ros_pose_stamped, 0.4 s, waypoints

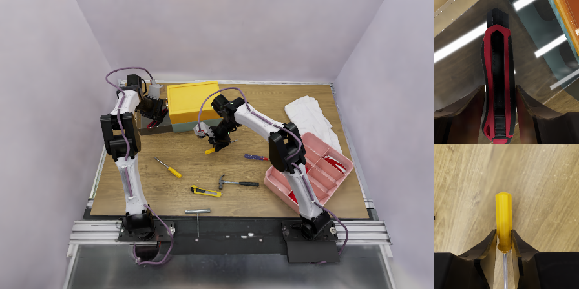R 339 50 52, -30 54 -79, 91 40 -7, 17. L 512 320 31, 35 -39 -85, -46 -86 20, 35. Camera -156 50 961, 49 -1 -87, 0 -100 1
right_pose: {position: {x: 0.3389, y: 0.0504, z: 0.0523}, orientation: {x: -0.526, y: -0.786, z: -0.148, w: 0.289}}
right_gripper: {position: 0.0169}
left_pose: {position: {x: 0.5125, y: 0.3204, z: 0.0315}, orientation: {x: 0.939, y: -0.209, z: 0.222, w: 0.157}}
left_gripper: {position: 0.0350}

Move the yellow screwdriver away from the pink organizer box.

right_pose: {position: {x: 0.3473, y: 0.0534, z: 0.0808}, orientation: {x: -0.509, y: -0.791, z: -0.179, w: 0.288}}
right_gripper: {position: 0.0000}
left_pose: {position: {x: 0.5113, y: 0.3183, z: 0.0334}, orientation: {x: 0.940, y: -0.206, z: 0.224, w: 0.156}}
left_gripper: {position: 0.0000}
